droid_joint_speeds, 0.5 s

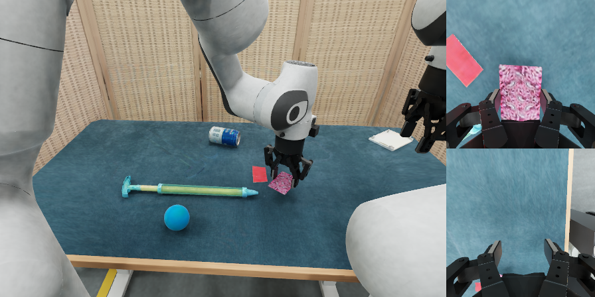R joints 6 -37 -31 -153 -19 119 37, 327 -407 260, 1 2 -100, -100 5 -1, 56. L joints -43 24 -2 -121 0 146 -51, 412 -164 68, 0 -2 -100, -62 -79 2, 52. Camera -156 -5 542, 84 3 -55, 3 -100 0

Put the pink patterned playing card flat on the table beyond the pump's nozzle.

[0.01, 0.00, -0.01, 0.00, -0.01, 0.00, 0.00, 0.34, -0.05, 0.12, 0.00, 0.05, 0.01, 0.07, -0.06, 0.85]
